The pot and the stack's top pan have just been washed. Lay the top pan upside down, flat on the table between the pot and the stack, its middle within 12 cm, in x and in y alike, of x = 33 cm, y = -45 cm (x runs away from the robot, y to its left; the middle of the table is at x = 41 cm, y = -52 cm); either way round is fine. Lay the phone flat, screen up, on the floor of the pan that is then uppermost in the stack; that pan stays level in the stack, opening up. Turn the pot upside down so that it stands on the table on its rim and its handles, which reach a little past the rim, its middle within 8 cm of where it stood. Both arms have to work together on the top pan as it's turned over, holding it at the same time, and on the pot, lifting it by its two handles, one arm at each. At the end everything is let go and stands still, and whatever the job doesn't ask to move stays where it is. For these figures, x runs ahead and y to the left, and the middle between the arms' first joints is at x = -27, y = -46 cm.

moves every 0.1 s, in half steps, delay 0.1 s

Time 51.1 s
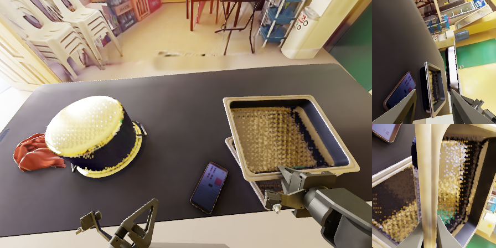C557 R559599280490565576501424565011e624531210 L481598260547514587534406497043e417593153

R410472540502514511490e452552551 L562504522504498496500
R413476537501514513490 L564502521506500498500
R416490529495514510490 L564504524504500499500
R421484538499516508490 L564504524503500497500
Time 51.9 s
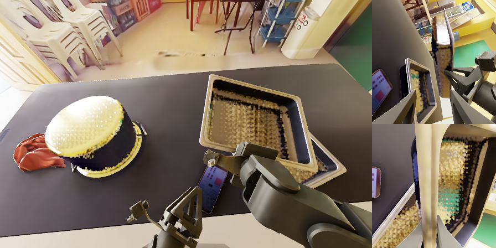C557 R532592293504565576527426562011e603547228 L506594267546504589529405489043e437598163

R422478545499516508490 L564506527503500497500
R425474548502518509490 L564506527504500499500e528502556
R429476547502516506490 L559508525e519500561
R448482532503508503490 L541512517
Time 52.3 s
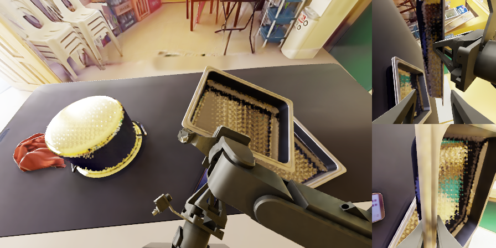C557 R520589299511567573540429558011e590552236 L518592271545499589527405485043e445599170

R460482527504506502490 L532512515499502499500
R464484526503508503490 L532512515
R459482529503508503490 L532510518500500500500e503496546
R457480524 L525504516e494496548
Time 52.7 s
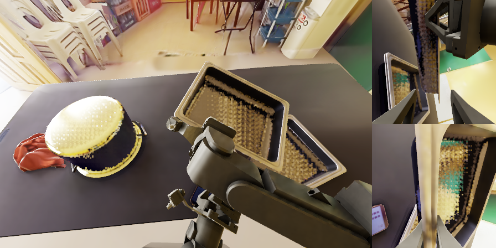C557 R515588303515567573546430555011e582554240 L524592274545498589526405484043e448599176

R465482521503502500490 L522510513501504501500
R473484518 L508520512
R473486518503502500490 L508524509
R472484517503502500490 L509514510e488496535
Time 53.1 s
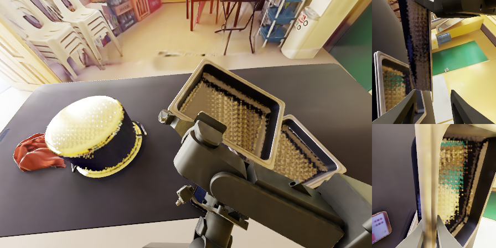C557 R511587306517567572549431553011e576554243 L529591275546496589526405482043e449598182

R471484515503502500490 L511508512500500500500e486494542
R471482515 L512506511504502504500
R477484513 L495522510
R481486509 L496524504
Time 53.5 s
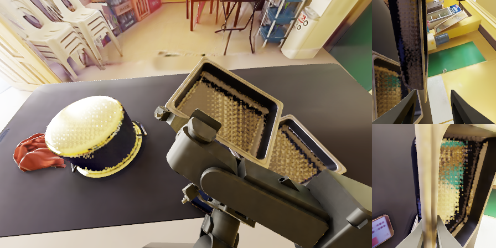C557 R509587307518567572550431552011e573554244 L532590276545494589524405481043e448597186

R485486508 L494518505
R484486506 L494518505
R484488506 L494518505
R484488506 L494518505
R486490505 L494512505
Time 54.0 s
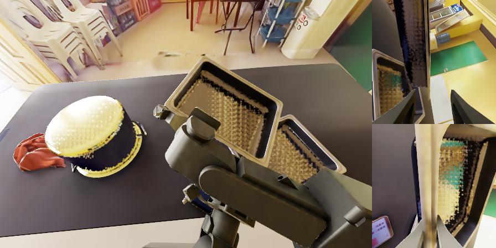C557 R508586308519567572551431551011e573554244 L532591276546495589525405482043e448597186

R491494502 L496506504
L497502503
hold
hold
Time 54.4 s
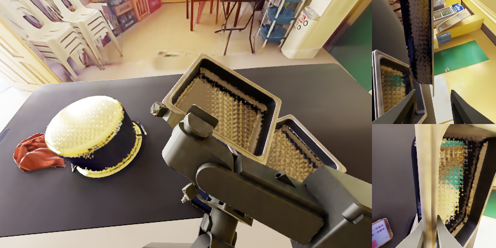C557 R507585309518566573551430551011e572553245 L531592277546496589526405482043e448597188

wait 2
L513500526
L525498553
L534496566
L539488562e531478571
L526498538e512482556
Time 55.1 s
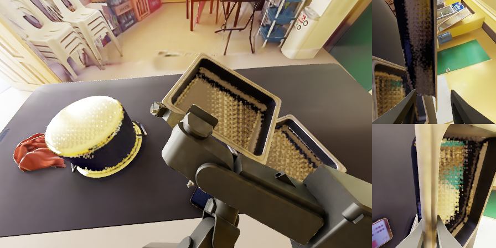C557 R507585309518566573550430551011e572553245 L535592286545496589526405482043e451595195

L517500519
L510506499499502501491
L506506498497500500491
L506500495499500499494
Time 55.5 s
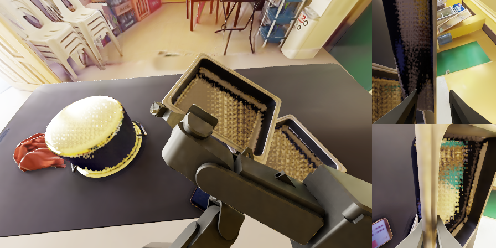C557 R507585309518566573550430551011e572553245 L537592290545496589526405482037e452593202

L506498495
L504500496
L504498496
L504500496500502500466
L503500497500502500466
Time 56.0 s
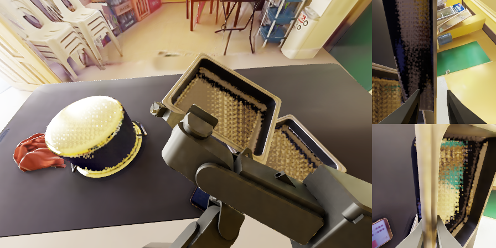C557 R507585309518566573550430551011e572553245 L537592290545496589526405482026e452593202

L503502497500500500481
hold
L503504497
hold
R497492503505500517490 L493512504505500514498
R493482504509498532490 L484524509509498532498
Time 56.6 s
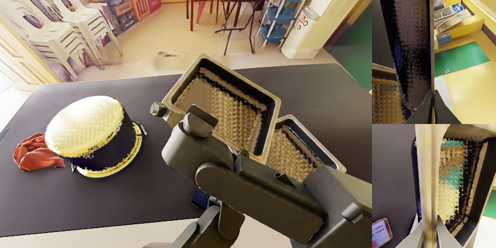C557 R506585309517566573551431551011e572554245 L537592290544496589527405482003e452592203

R497476503510498542490e531516478 L482526510513500539498e464486537
R497474500510498542490 L485524508513502539498e462484542
R500474500512500540490 L482522510515506541498
R499476499512500540490 L477522510515504538498
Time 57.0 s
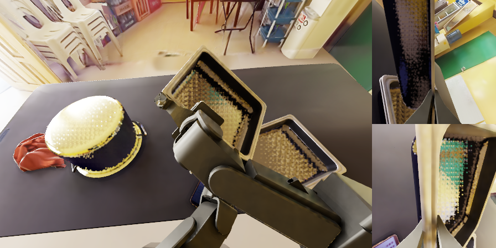C557 R504581310500562578567442547011e576556241 L532597293542501591551417477002e447590208

R500480497512500540490 L471524510513504539498
R500478497510500542490 L471522510513504539498
R501476499510500542490 L468518512513506539498
R501474499513500542490 L467514514513506539498
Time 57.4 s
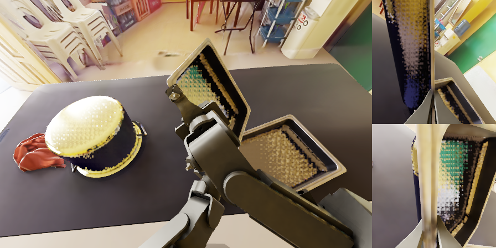C557 R503578312484554583581459543011e578562236 L525602296542506591571436471002e441588213

R504476499513502542490 L462512515513504539498
R504478499512502540490 L461510513512504538498
R504480499512502540490 L458506513512506538498
R504476499513502542490 L452504516512506540498
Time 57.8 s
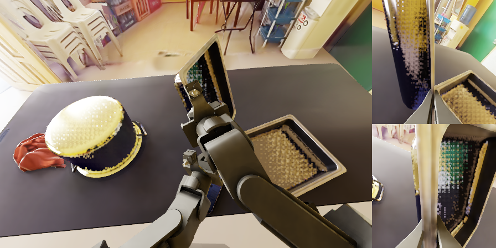C557 R504575313472541587590479539011e580568229 L518606299541511591585460466002e434584218

R503478500510504542490 L448500517513506539498
R503482500510504542490 L446498518512508538498
R501484501510506542490e476544457 L443498521512506540498
R501488501510506542490 L442496519512506540498
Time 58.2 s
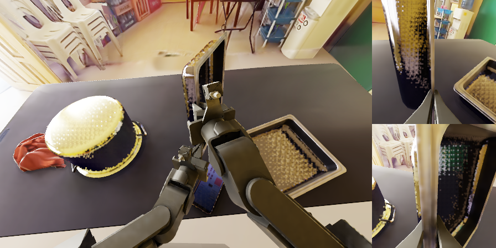C557 R504572314464525590593502536011e578575223 L509606302540515590591487461003e426579223

R503492503509504543490 L445494519510506539498
R505496503509502540490 L446494518510504539498
R511500506506498540490 L454494517508500539498e473474518
R517508507503494540490 L459498515505496539498e483478517
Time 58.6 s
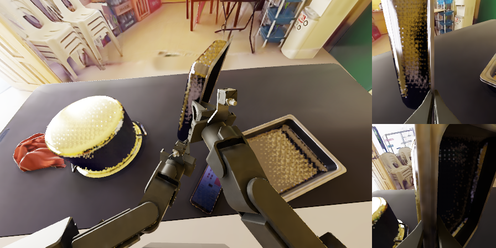C557 R503571315461508592590526536011e574581217 L498606306536520591591516461002e420573228

R522518510499492538490 L467500511501492537498
R525522513496492538490 L470500511500490540498
R523520517496490538490 L471494512499490538498
R524522518495490539490 L475494511496492538498
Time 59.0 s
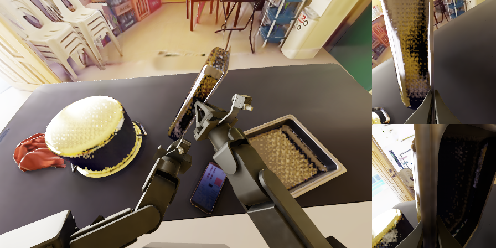C557 R506575318453497588576549542011e574583214 L492607308523529593586539467003e419568233

R524526521493492538490 L475492511495492539498
R524522524492492536490 L476488516496492538498
R521524530489494536490 L478484517492492536498
R524526533488494538490e474502513 L478482520491492538498
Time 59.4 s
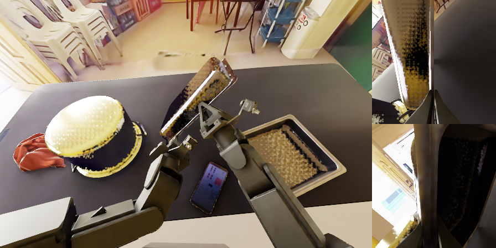C557 R508580321448488585557569544011e572583214 L488607308507539592575559470003e421561240

R519528534485496537490 L479480521489494539498e508458530
R521530535482496537490 L479480521488494538498e508460527
R516528536482496534490 L480478523487494533498
R519528539479498534490 L481474527485496535498
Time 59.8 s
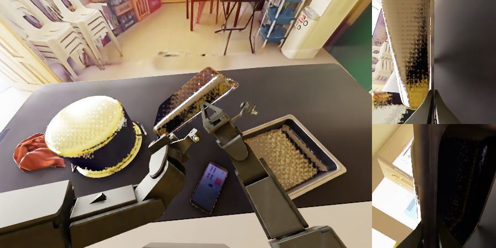C557 R510586327447484583534586538011e566583218 L484605310491548587559573466003e423553246

R516530539478500533490 L483472529482496534498
R516530539478502533490 L484470530481496533498
R515532535478504530490 L487474533481498530498
R514534531480506526490 L488480532483500526498
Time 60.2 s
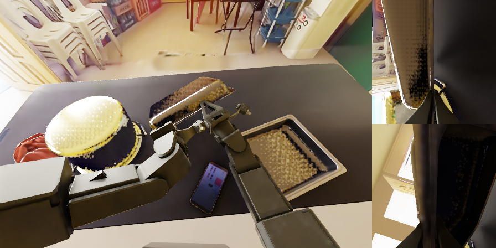C557 R510592334448486584512596524011e560580223 L481602314477557579542579455002e426544252

R514522519488506516490 L491484524490500516498
R514522509492508512490 L492492518496502511498
R517524504494508511490 L495498512497506508498
R515526502494508511490 L494500511497506508498
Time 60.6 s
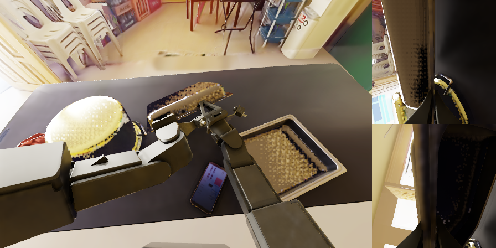C557 R509596337451487586502599516011e555579226 L480601317471560575532580449002e429539254

R517522501497508508490 L494498511498504507498
R517518501497510508490 L495496512498504507498
R517520501497508508490 L495496512498504507498
R516520500497508508490 L495498510500504506498
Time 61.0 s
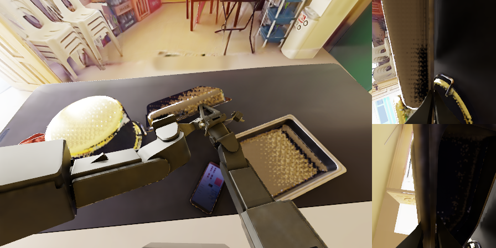C557 R510600337455487588498599514011e553579227 L479603318471560574526580446002e429538254

R516520500497508505490 L495500510500504506498
R516518500497506505490 L497498508
R513512499498504504490 L497498505
R513508499 L497496505
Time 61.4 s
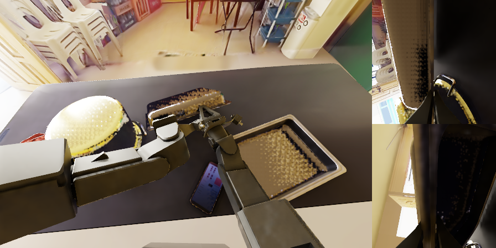C557 R510602337457486589495599513011e551579228 L479604319471560575523580445002e430538255

R514508498 L498496504
R514508498 L498496504
R514508498 L498496504
R513508499 L498496504
R511506498 L498496504
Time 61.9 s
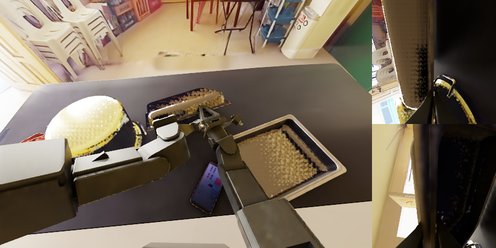C557 R510602337458486590495599513011e551578228 L479604319471560575523580445002e430538255

R509504498 L497496503
R506506498 L497496503
R507504499 L500496503
R506502500 L501496501
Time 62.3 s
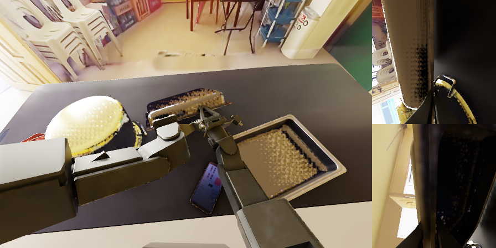C557 R510602337458486590494599513011e551578228 L479604319471560575522580444002e430538255

R506504498 L500496503
R504504499
R504502499
R504502499499502499525
R504502499499502499525
R501500499501498499521
R492506497
R492510499
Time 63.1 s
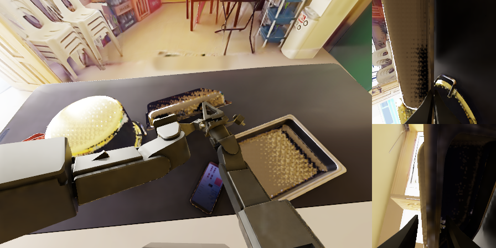C557 R512601337460485590494599514034e552579227 L479603319471560575522580444002e430537255

R490506498
R490502498
R492498499
R496496501
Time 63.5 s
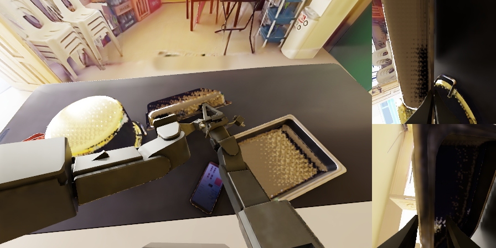C557 R512602337460486591494599513034e552580226 L479603319471560575522580444002e430537255

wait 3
R513502475
R527506449
R540504425
R536510450
R546490483 L505506490504500502498
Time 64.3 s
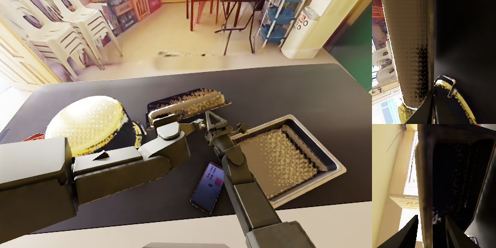C557 R516605328459487590495599511034e556585217 L479603319471560575522580444002e430537255

R559466509 L507514481505500503498
R583464512 L513522472508504503498
R598472517 L519540464510504505498
R591472518 L524552460511504506498
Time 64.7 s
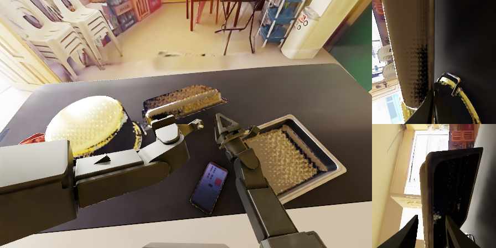C557 R526604327458487590494599512034e562586214 L477603319467553578521585451002e431539254

R584470522 L529560458511506506498
R557476516 L522544470507504505498
R522472510507502483507 L513550472512502505498
R487472503510496469507 L512554474524500509498
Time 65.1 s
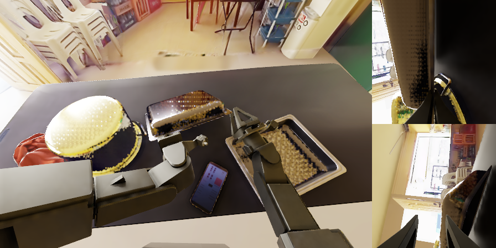C557 R538600330459487590496599513035e569584215 L480610314467545583517589458003e436547252

R476458500515490463510 L515580463519500510498
R476456500515488463507 L520596453512502511498
R479454500518486466510 L513568470507502507518
R479456500518486466507e519486510 L507540486500500503518
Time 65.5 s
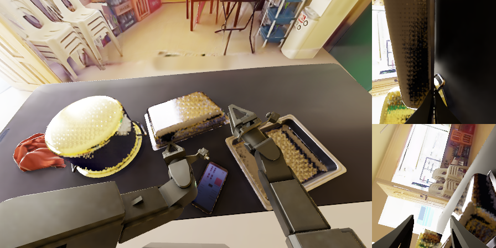C557 R533596330451492587520596520047e573582215 L482622309465531588512595472004e444557247

R479464497516484464510e519486510 L501526492496500501534
R482464495518484468507 L502530487493500498522
R488468495518482466510 L508530488489500496532
R486472493518480466507 L507530486488500495521
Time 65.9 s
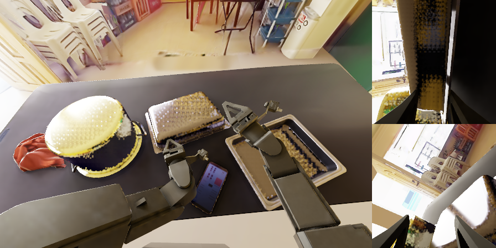C557 R529592329440497580539586533058e576579218 L481624311465530589511595472043e446559245

R485476492516478467509 L508524488481500493529
R482482489515478468506 L505522490475500490519
R487486488516478470509 L506512495468502485526
R488488487516476470506 L500500506464500484517
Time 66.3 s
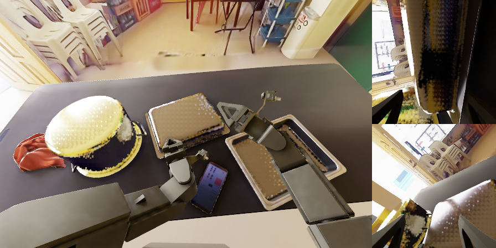C557 R525589326428504570551571548068e581574221 L482629310466544583515590459080e445558246

R491494487515476468509 L501492510467500481511
R495498488513476470506 L508498503467502481500e461482508
R498504486513476470509 L515498484478502487500e470496500
R498508486513476470506 L515494471489500491500
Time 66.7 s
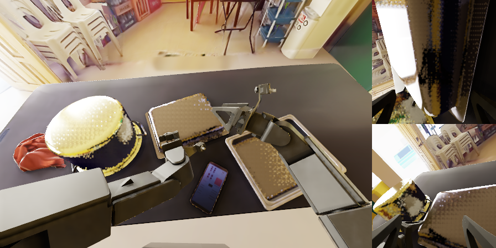C557 R521588323418513556553554565078e585569225 L481628312470564571523577440094e438553249

R499508487511478477508 L521474457493504495500
R502508490508482479506 L519452452495504494500
R503510492507484481500 L521436457499506493500
R504508489510484481506 L507442451498514489500
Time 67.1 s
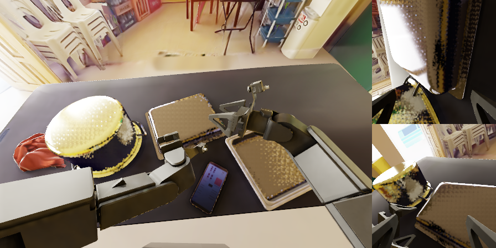C557 R519589320413522544549540577086e586563230 L482622306471567568525574438094e432551249

R505508490510484481505 L495452443497520484500
R505508488508482482500 L477456440495520486500
R505508490508482482505 L472454442497518484500
R505510490508482482505 L480448441500520482500
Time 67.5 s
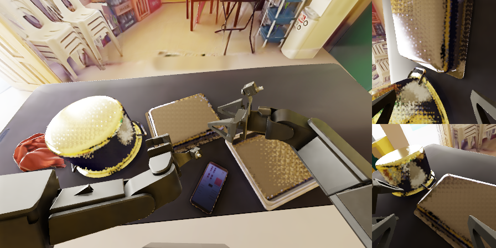C557 R518591316411531534542529586091e586559233 L477612298481570569525572435094e418546248

R505510490508484482500 L478452439501520483500
R506512489507484481505 L475454439502518487500
R505510485508480482505 L475452439504516489500
R505510488508482482500 L477452438505516488500
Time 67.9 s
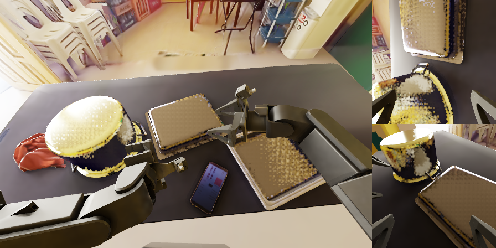C557 R517593313411540523533519593097e586555237 L471603289494569572525571434094e402541243

R505510490508484482500 L474454437506516489500
R502512485510480484500 L471456434506516492500
R501510486508480485500 L471458434506514492500
R501510489507482483500 L470458436509512492500
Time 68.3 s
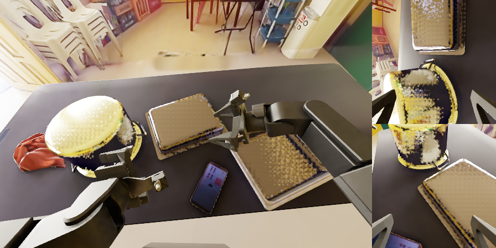C557 R517596310414549514522509597098e586551240 L464593281504564577524574437094e389536236

R498510486508480482500 L471458434509512495500
R495512483510478484500 L472462432507512496500
R491510481508478485500 L472462432511512498500e447492443
R488508481508478485500 L469464432513510499500e448494439
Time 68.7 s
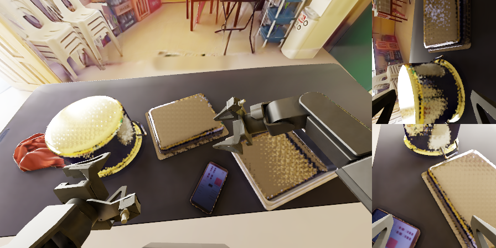C557 R519600307419559506510503599098e585547242 L456583273510555583522580445094e379531228

R484506482511476485500 L469474426509508498500
R481506479509476486500 L470470427510508499500
R480506478509474486500 L470468427513508502500
R481510479511474485500e492472518 L469474426511506504500
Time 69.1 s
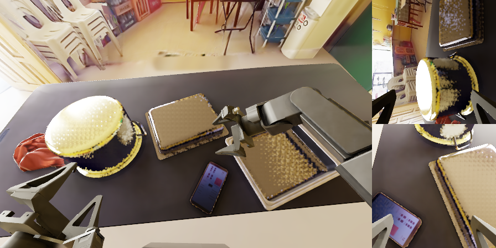C557 R520603304426567499496497600098e584544245 L449573265513542590518588457094e370528217

R482514473511472482500e490470519 L484494445
R488518468514466477500 L498508464493504498500
R492522467514466477500 L507512478493504498500
R489522467514466477500 L508512479493504498500
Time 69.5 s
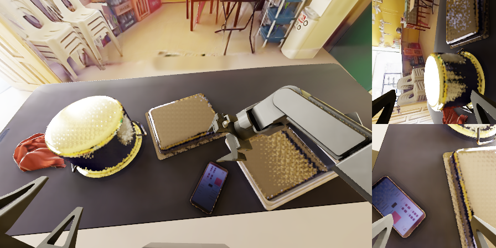C557 R518607299437577491476492597098e582540248 L445569259513536592516591462094e366525211

R491522468514466477500 L510512478493502498500
R486520467513466478500 L508512479493502498500
R484522464514466477500 L507510483496504498500
R480524462515464478500 L503506492
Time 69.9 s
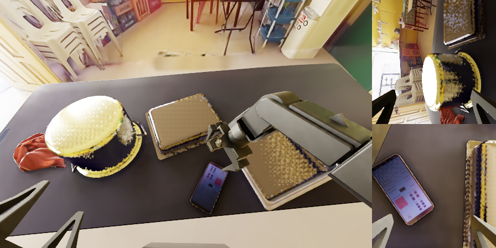C557 R520613293455588487455490589098e581537249 L446570257514538591516590460094e366526211

R481526461514464480500e481486514 L502504496
R484528461513464478500e478486514
R488526462514464477500
R481528461514466480500
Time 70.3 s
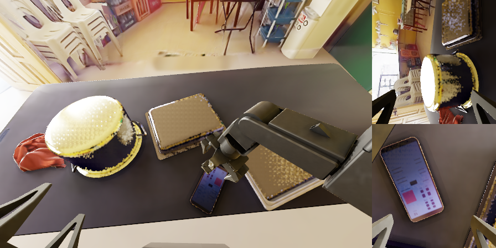C557 R520620287473596489436491576098e578536251 L446571257515539591516590459094e366526211

R483528459511468479500
R483528459510472484500
R482524465508476488500
R486518469502484493500
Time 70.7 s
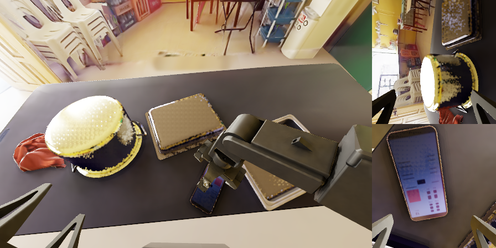C557 R520623284488599496422494563098e575536252 L446571257515539591516590459094e366526211

R488518471500488494500
R490518474502488493500
R489520472502486493500e484500506
R486522469502486493500e481500506
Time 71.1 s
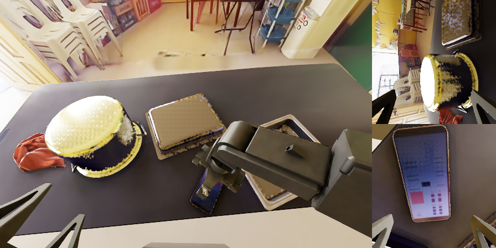C557 R520626282494600498418496557098e574537252 L446571257515539591516590459094e366526211

R490516474503486492500
R487508482503488495500
R485506484500490497500
R485506486500492500500
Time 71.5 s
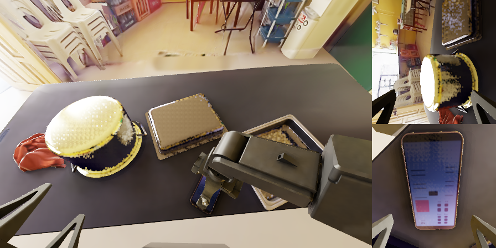C557 R520629278500600500415500552098e572537253 L446571257515539591516590459094e366526211

R488502489
R491502490
R492502491
R492502491
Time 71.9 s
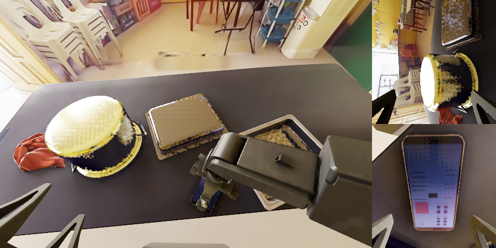C557 R520629278500600500414500551098e571537253 L446571257515539591516590459094e366526211

R493502493
R493500495
R496500498
hold
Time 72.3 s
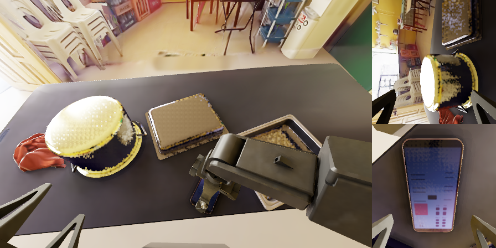C557 R519629277500600500413500550098e571538253 L446571257515539591516590459094e366526211

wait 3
R499506499
R497512497
R499516496
R501522492499498499500
R503524492
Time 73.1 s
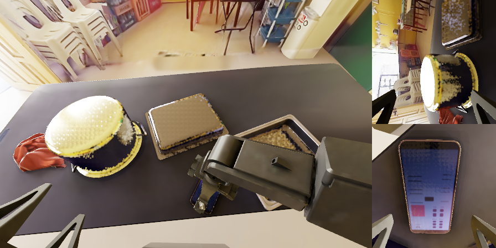C557 R518630277499600501413499548098e570538253 L446571257515539591516590459094e366526211

R503524492
R503522495
R506524495
R506524495
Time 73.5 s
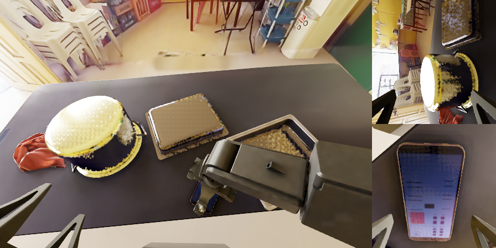C557 R517633276500600501412499548098e569539253 L446571257515539591516590459094e366526211

R505522493499500499500
R505520493
R504520496
R503522497
